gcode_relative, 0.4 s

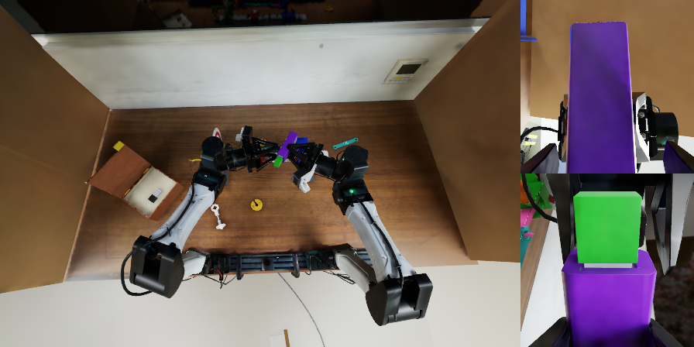R 328 -76 325, 51 86 -8, 15 0 99, 38. L 324 -23 332, 18 -98 -2, 14 0 99, 54. Camera 40 22 909, 35 0 -94, -3 -100 -1

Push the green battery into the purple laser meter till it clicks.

T1 G91 G1 X0.0 Y0.0 Z0.0 A0.0 B0.0 C0.0 S25.6
T2 G91 G1 X-22.1 Y13.2 Z2.8 A-0.7 B-1.0 C-0.4 S55.3
